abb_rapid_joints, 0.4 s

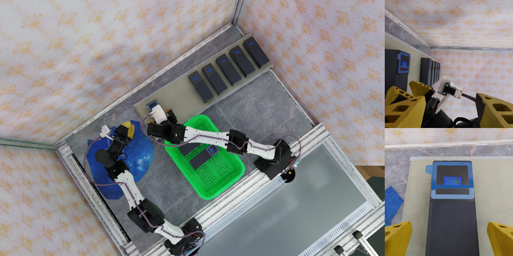R joints 40 141 130 -46 31 38, 515 5 103, 67 -10 -73, -15 -99 0, 77. L joints 2 128 93 29 67 -86, 551 132 219, 36 -93 -5, 4 -4 100, 52. Camera 241 35 1424, 10 -9 -99, -66 -75 0
T_ROB_R: MoveAbsJ [39.6,141.4,129.9,-46.1,30.6,38.0], vmax, fine, tool0;
T_ROB_R: g_MoveTo 77.4;
T_ROB_L: MoveAbsJ [1.6,127.8,93.5,29.1,67.2,-86.4], vmax, fine, tool0;
T_ROB_L: g_MoveTo 52.2;

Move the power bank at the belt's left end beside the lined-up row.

T_ROB_R: MoveAbsJ [39.1,142.5,127.4,-42.5,31.0,37.8], vmax, fine, tool0;
T_ROB_R: g_MoveTo 71.1;
T_ROB_L: g_MoveTo 51.7;
